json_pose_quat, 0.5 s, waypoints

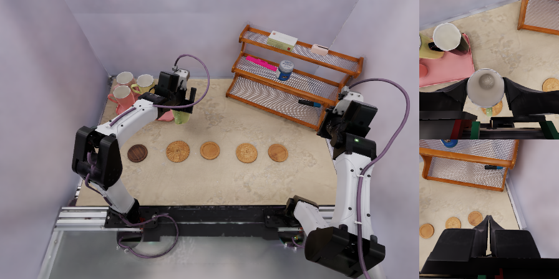R 280 -401 238, 77 -24 -59, -29 -96 0, 0. L 446 127 159, 71 -23 -66, -30 -95 0, 80. Camera -109 11 851, 48 -1 -88, 0 -100 0
{"right": {"position": [0.280, -0.401, 0.238], "rotation": [0.067, 0.881, -0.133, 0.450], "gripper": 0.000}, "left": {"position": [0.446, 0.127, 0.159], "rotation": [0.063, 0.901, -0.138, 0.406], "gripper": 0.080}}

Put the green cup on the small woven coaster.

{"right": {"position": [0.282, -0.399, 0.238], "rotation": [0.060, 0.884, -0.122, 0.448]}, "left": {"position": [0.349, -0.060, 0.172], "rotation": [0.028, 0.900, -0.065, 0.429], "gripper": 0.040}}
